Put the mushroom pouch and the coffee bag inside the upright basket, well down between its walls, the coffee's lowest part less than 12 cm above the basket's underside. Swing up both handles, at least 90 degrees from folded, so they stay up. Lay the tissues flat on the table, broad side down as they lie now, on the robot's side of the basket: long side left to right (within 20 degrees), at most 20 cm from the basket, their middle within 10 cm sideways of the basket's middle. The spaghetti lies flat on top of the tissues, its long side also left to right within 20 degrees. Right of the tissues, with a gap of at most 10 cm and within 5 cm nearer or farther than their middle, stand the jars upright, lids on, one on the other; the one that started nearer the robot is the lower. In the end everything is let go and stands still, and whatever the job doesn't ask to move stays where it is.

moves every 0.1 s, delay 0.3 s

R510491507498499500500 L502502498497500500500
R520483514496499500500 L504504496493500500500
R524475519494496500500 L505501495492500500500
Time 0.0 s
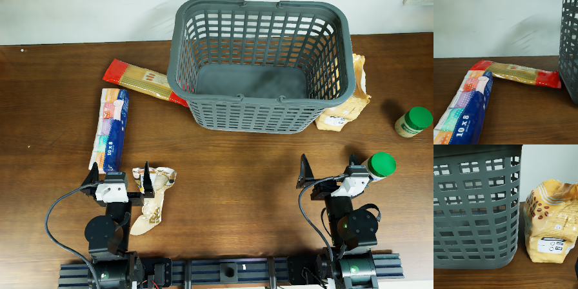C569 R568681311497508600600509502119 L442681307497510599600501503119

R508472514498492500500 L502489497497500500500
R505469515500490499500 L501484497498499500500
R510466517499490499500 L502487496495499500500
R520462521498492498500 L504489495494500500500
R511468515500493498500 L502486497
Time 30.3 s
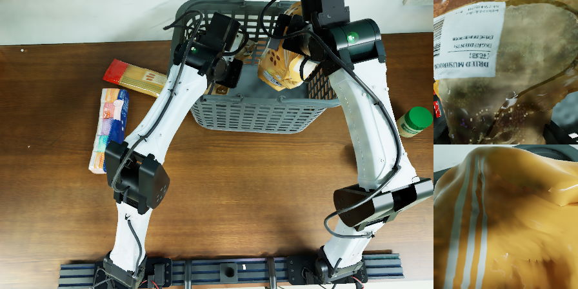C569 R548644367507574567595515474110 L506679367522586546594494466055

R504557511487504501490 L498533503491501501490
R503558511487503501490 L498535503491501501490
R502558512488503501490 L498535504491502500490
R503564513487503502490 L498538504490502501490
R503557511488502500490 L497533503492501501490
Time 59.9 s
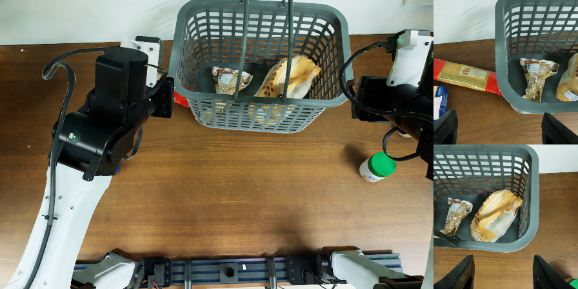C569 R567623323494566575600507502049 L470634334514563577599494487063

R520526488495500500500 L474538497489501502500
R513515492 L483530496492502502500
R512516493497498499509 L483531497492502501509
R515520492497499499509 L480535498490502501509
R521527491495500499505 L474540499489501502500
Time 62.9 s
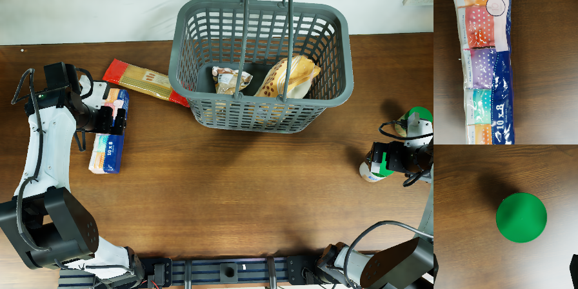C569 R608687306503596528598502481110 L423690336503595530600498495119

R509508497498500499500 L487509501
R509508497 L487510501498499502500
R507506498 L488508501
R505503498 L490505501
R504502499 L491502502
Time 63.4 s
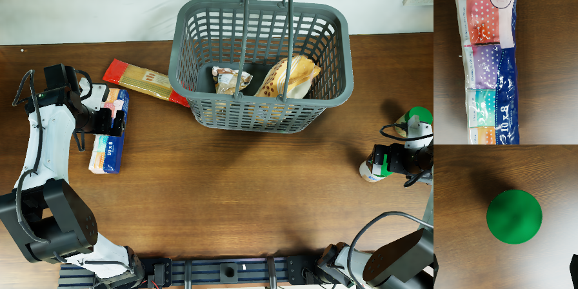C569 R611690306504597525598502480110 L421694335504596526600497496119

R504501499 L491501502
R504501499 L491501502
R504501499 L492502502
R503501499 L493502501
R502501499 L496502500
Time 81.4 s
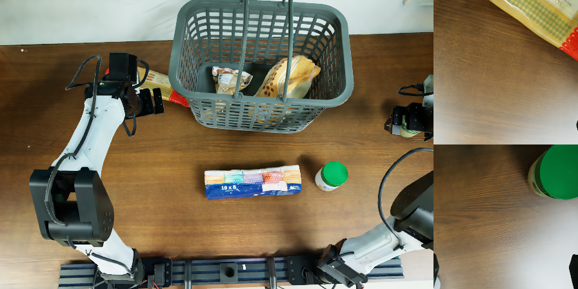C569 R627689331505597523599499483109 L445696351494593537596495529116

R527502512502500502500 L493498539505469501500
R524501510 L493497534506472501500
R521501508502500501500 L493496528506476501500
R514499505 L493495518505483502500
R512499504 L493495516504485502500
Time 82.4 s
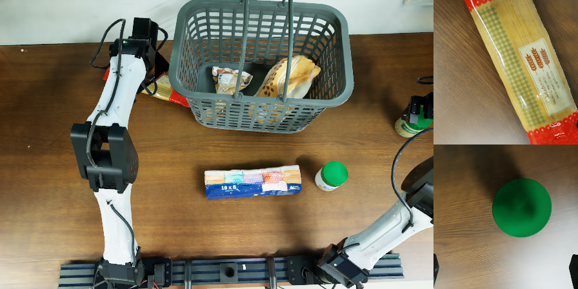C569 R641692339506597523598498481109 L446699373478592531568492573116

R511499502 L494496512503490503500
R510499502 L494497511503492503500
R508499500 L494498508502494503500
R507499499 L493497504502495503500
R506498499 L493496503502496503500
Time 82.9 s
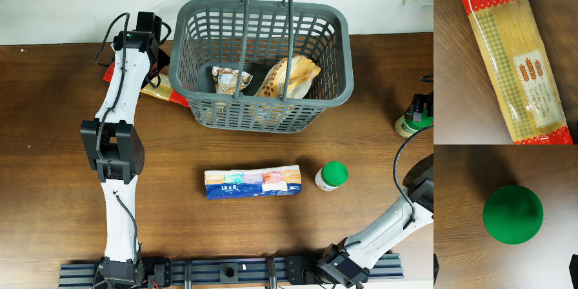C569 R644692340506597523598499480109 L446699377476592529561491578116

R505498499 L493496502502497504500
R505499499 L493496502502497504500
R505499499 L493496502502497504500
R504499499 L495497502502498503500
R502499500 L496497502
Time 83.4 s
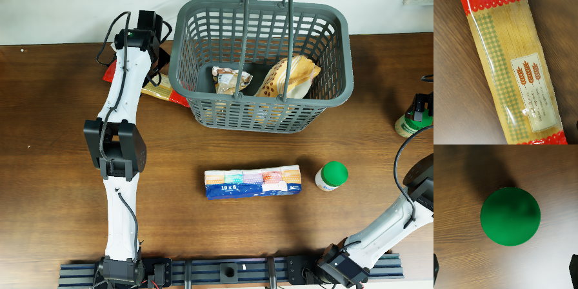C569 R645692340506597523598499480109 L446699378475592529559491580116

L498498502
L499498502
hold
hold
hold
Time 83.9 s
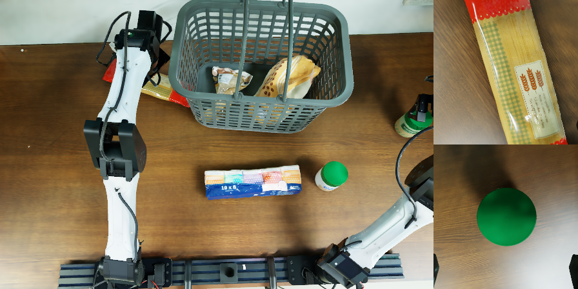C569 R646692340504597524598500481109 L444699379471591529558492581116

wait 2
R502513505 L501512508500501500500
R504527510 L501524517501503501500
R503530510 L500528517500503501500
R498538506497501502500 L499537511497503502500
R496538506498501502500 L499535510497503502500
R495536506 L499531510498503501500
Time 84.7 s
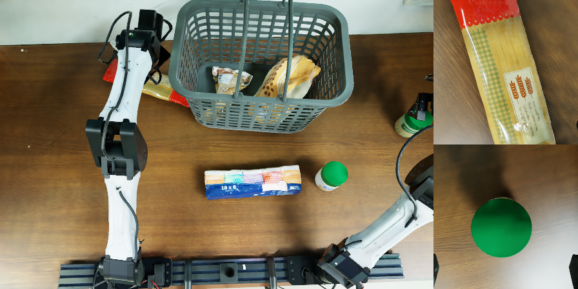C569 R648695343506596526598499481109 L444701383471590533558489581116

R493527501497501502500 L499522506498502501500
R492523501497501502500 L498519504
R493521503 L498516505
R493522503 L498517504
R491523502497501502500 L498520501498502501500
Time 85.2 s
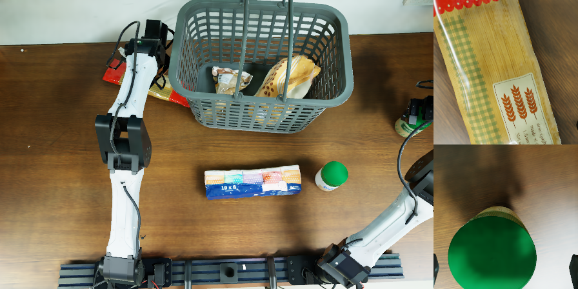C569 R650706345506596526598500481109 L445714386471590532559491580116

R491521501497501502500 L497520500497502501500
R491518502 L497520497496502501500
R491517503 L497523495495501501500
R490517503 L497524495495501501500
R490518502 L497523495495501501500
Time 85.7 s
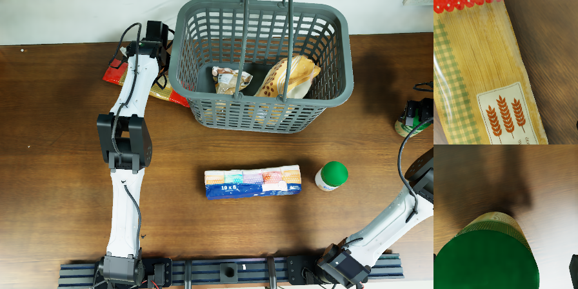C569 R650710346506596526598500480109 L445716389472589535560488579116

R490515501 L497520495495501501500
R490512500 L497517494496501501500
R490510500 L497514495496501501500
R490510500 L497512494496501501500
R490509501 L497511493496501501500
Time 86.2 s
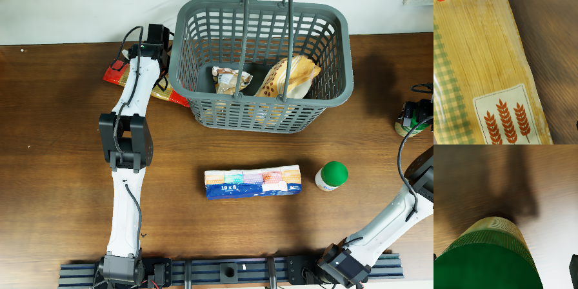C569 R651713347505596526598500480109 L445719390472590534560489579116

R490509500 L497511493496501501500
R492506500 L496511493496501501500
R496504500 L497507496497501501500
L498504498
L498503499
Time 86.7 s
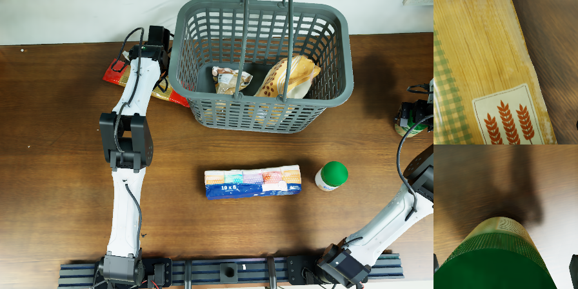C569 R648715347504597525598501480109 L445721389471590533560490579116

L499502499
hold
hold
hold
hold
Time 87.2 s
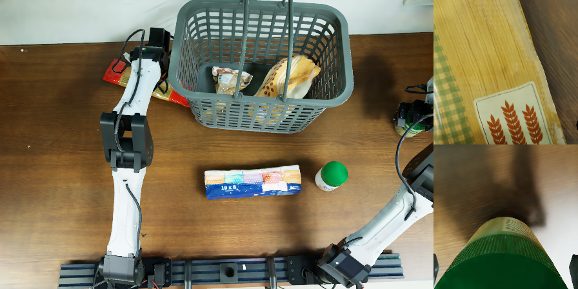C569 R648716347504597524598501479109 L445722388471590532561492579116

hold
R500500500500499500460 L500499501501500500460
R500500500500499500460 L500499501501500500460
R500500500500499500460 L500499500500500500460
R500500500500499500460 L500500500500500499460
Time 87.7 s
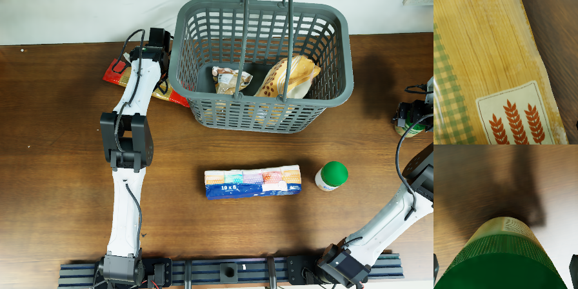C569 R648716347504597524598501479099 L445723388471590532561492579106

R500500499500499500460 L501499500500500499460
R501500499500500500460 L501500500500500499460
R500500499500500500460
R500492499 L501491500
R500485499 L500483499
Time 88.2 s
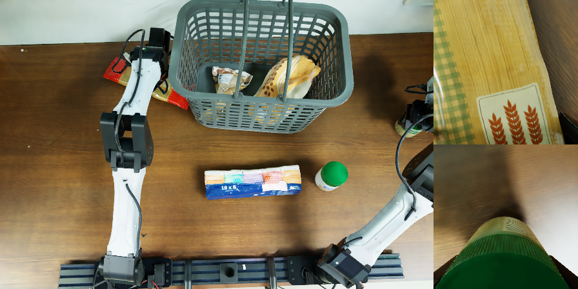C569 R648716347504597524598501479067 L445722388471590532561492579086

R497462495 L492461496502500499490
R496440493 L483440495505500500490
R502443501505500496490 L484441498507500500490
R508450509509500493490 L486443503509500500490
R508459509508500493490 L493445510512500500490
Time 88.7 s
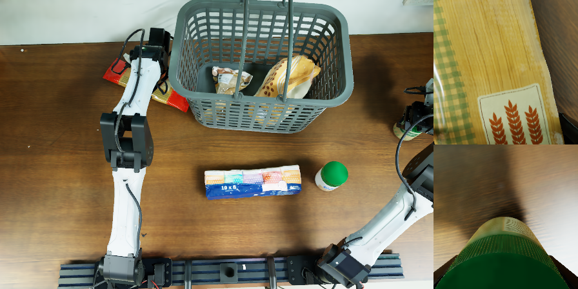C569 R645714343500598518598504479067 L445722386471592528561495579084

R506464507507500494490 L498448511512500500490
R506465507507500494490 L500450511511500500490
R506465507507500495490 L500451511511500500490
R505468506507500495490 L500452511511500500490
R504477505505500496490 L499456510510500500490
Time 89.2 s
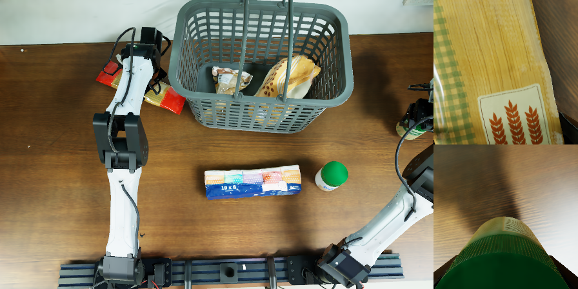C569 R645709343500598518598504479067 L440720382471593524561499579084

R502490502 L499466508508500500490
R501502501 L499480506505500500490
R499507499 L500493504
R499507499 L500501502
R499507499 L499503501
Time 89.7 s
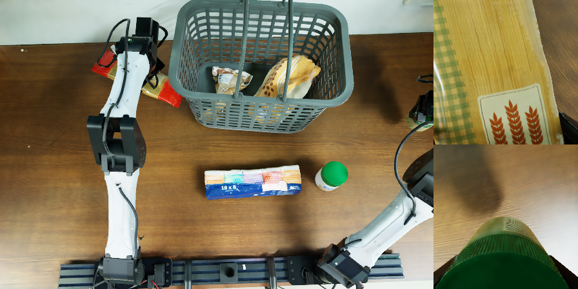C569 R646699345506597525598500479067 L440709385472591532561492579084

R499507499 L499504500
R499506499 L500504500
R499506499 L500504500
R499506499 L500504500
R499506499 L499504500
R499506499 L499505499
R499506499 L500505499
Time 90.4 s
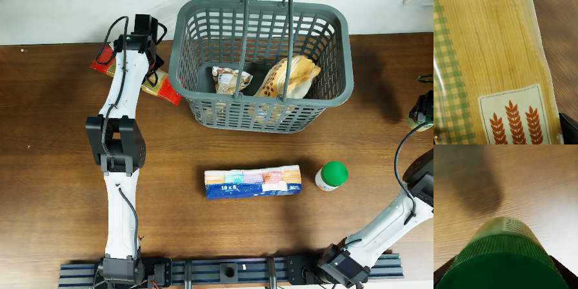C569 R646699345506597525598500479067 L441707386472590533561490578084

R499506499 L500505499
R499506499 L500505499
R499506499 L500505499
R500505499 L499505499
R500504499 L499505499
L500505499
L500505499
L500504499
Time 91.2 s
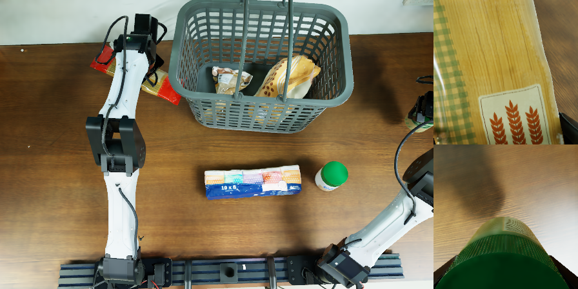C569 R646701344505597524598500479067 L441707386472590534561490578084

L499504499
R493498496 L499502487499508501490
R486496492500499500490 L498499476499516501490
R480490488 L498491460497523501490
R479475490504499498490 L497471460500526499490
R480463493506499495490 L498458467505528498490
R480461493507499495490 L500460468505529498490
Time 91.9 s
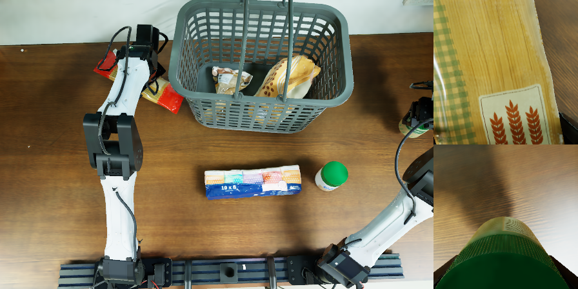C569 R643707342501598520598503480067 L440714381473591533568493573083

R479467492505499496490 L503470465503531498490
R479473491504500497490 L505480463500531498490
R479476490504500498490 L507483462500532497490
R479475490504501497490 L507482464501532496490
R479474490504501497490 L508479466503532496490
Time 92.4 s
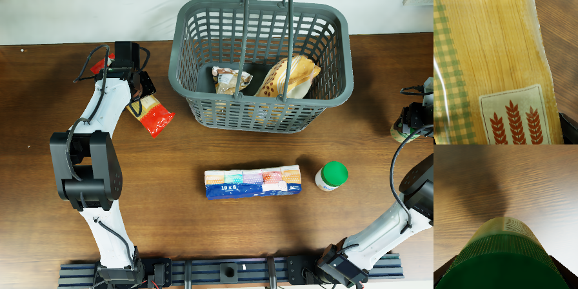C569 R635702337502598521599502483067 L437706366484590540587493549083

R479474491505501497490 L509478467504533496490
R480475491505501497490 L510479466504533496490
R480476490504502497490 L511481465503533495490
R479477490504502498490 L513483464503533495490
R479477490504502498490 L514485463502534494490
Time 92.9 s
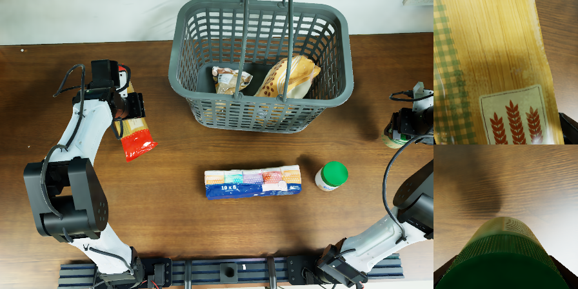C569 R625699331501598521599502485067 L434701350499591541599494514083

R480478489504501498490 L517487465503534494490
R480478489504501497490 L519487467503534494490
R479479489504501497490 L522487468504534493490
R479480489504502498490 L523487469504534493490
R479481489504502498490 L525487471504533492490
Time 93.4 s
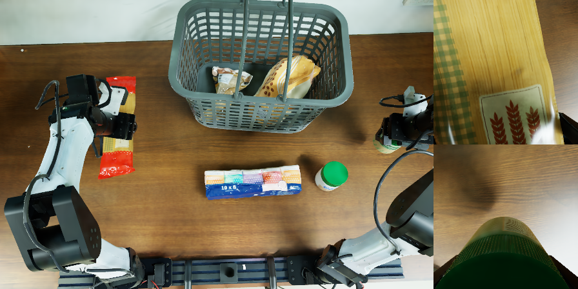C569 R617697327501598521599502486067 L433698337512592536598494483083

R479481488503502498490 L526488472504533492490
R479482488503502498490 L528489473504533491490
R479482487503502498490 L529489474505532491490
R478483485502502499490 L533489473505532491490
R478483485502502499490 L537488472504531490490
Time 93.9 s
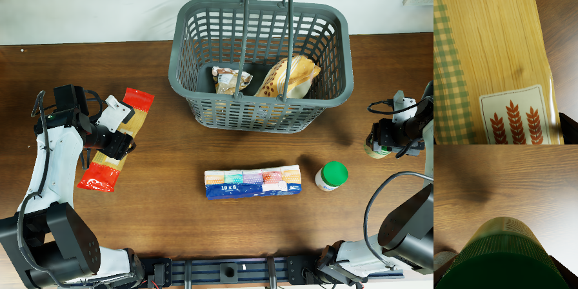C569 R608693323501597522599501488067 L436695325524593527585493449083

R481485487502502499490 L545490471504528490490
R484486489503502499490 L552492472504524490490
R486487489502502499490 L558492471502522489490
R490488491502503499490 L548493477501515489490
R490489491502503499490 L548495480500512489490
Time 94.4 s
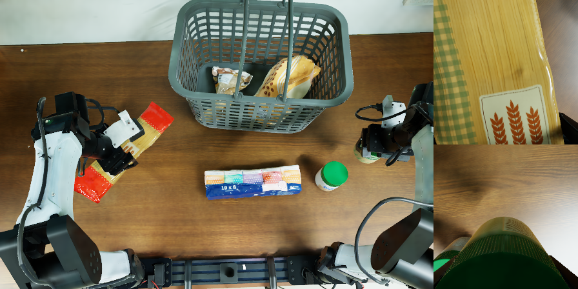C569 R599690318501597523599501490067 L444693315532593516560494420083

R488489491502502499490 L552497481499512489490
R486488489 L558498480498513490490
R489488492502502499490 L546497484498508490490
R490489491502503498490 L545498486497507490490
R489489490502502498490 L549499487497507490490
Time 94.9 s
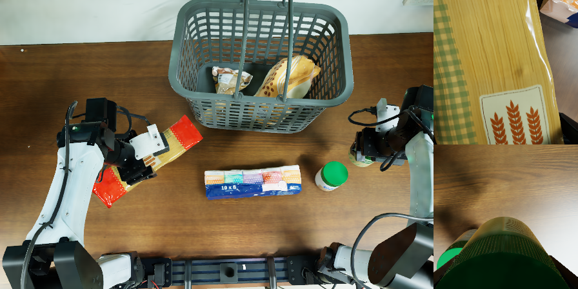C569 R595689315501597523600501490067 L458692309535593511543494410082

R487489489502502499490 L556500487496509491490
R491489491502502499490 L544501486495506491490
R490490491502503499490 L543503487494505492490
R489491490502503499490 L546504489494506492490
R487490489502502499490 L553505487493509493490
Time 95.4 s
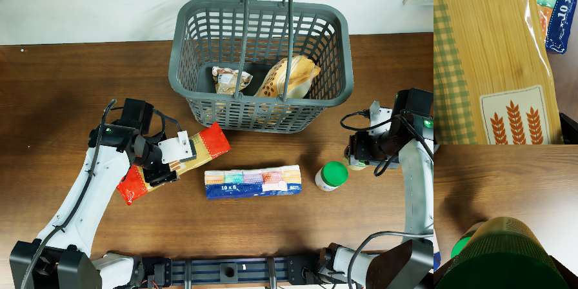C569 R591687313501597523600501491067 L474692307537592507529496404082

R490490491502502499490 L542501489493506493490
R490491491502502499490 L543497493495506493490
R489494490501503499490 L547494496497506492490
R487494488 L555494495497509492490
R491494490502503499490 L544494493495506493490
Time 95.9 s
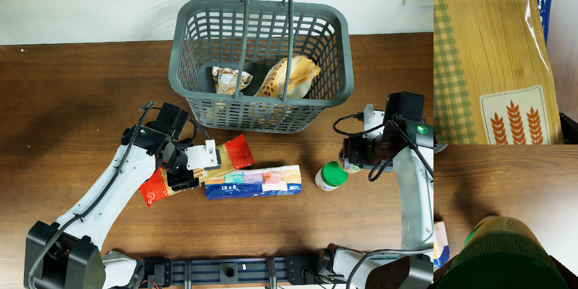C569 R586686310501597524600501492067 L487696304537593500518492402082

R494497492502503499490 L544495493495506494490
R495500493502503499490 L547495494496507493490
R494503493502502499490 L554495493496510493490
R496500496503502499490 L543495492495507493490
R498501497503503499490 L543497491495508494490
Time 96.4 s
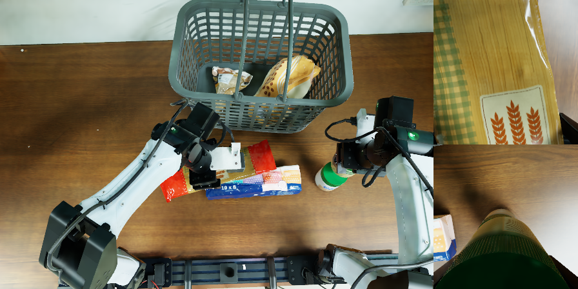C569 R582687307501597523600501492067 L502696304537593496508493401082

R499503499503503499490 L545499491495508494490
R499504498503502499490 L548501490495510494490
R499502498503502499490 L541500490494508494490
R500500499503502499490 L529504491495505494490
R500499500503502499490 L521507492495503493490
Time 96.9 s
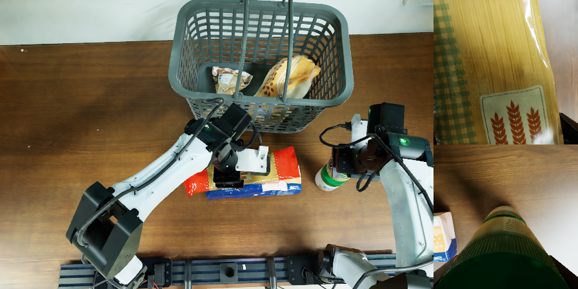C569 R581691306501597522600501492067 L518699303536593491494493400082

R500499500503502499490 L516509491495502494490
R500499499503502499490 L512512488493502495490
R500498499503502499490 L509514484492502497490
R500497500503502499490 L507515482491502497490
R501497501503502499490 L506515481491502497490
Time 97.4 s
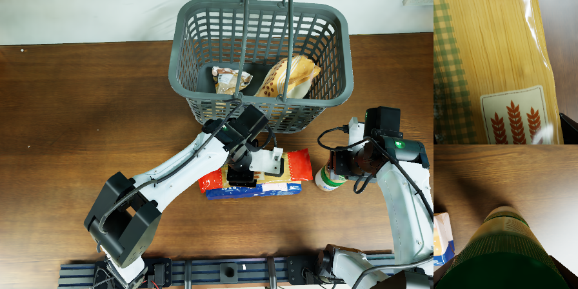C569 R580694306501597523600501492067 L524701305538592493491496401082

R500497500503502499490 L506515481491501497490
R500498499502502499490 L506515481491501497490
R500498499 L506513481491501497490
R500498499 L505510481491501498490
R500498499 L505507482491501498490
